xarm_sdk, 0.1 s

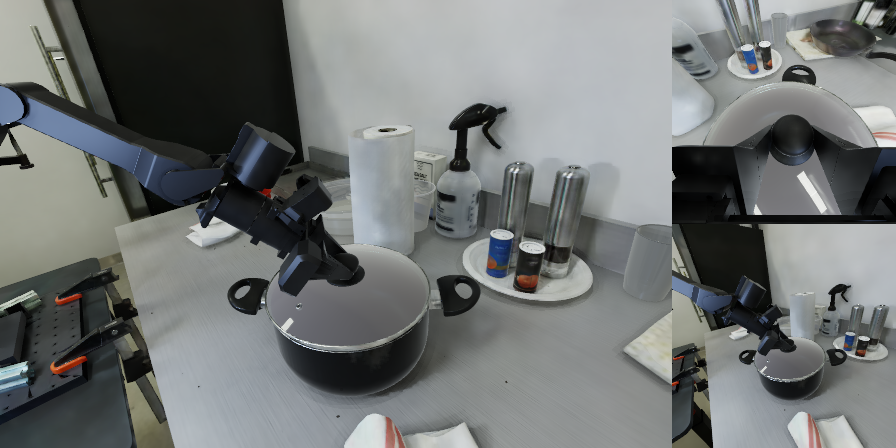R 504 -340 156, 63 -43 -65, -56 -83 0, 41. Camera 264 -677 424, 51 74 -44, 79 -61 -10
arm.set_servo_cartesian([504.0, -340.1, 155.7, -179.9, -49.7, -34.0])
arm.set_gripper_position(401)

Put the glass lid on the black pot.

arm.set_servo_cartesian([504.1, -340.2, 150.6, -179.8, -49.7, -34.1])
arm.set_gripper_position(0)
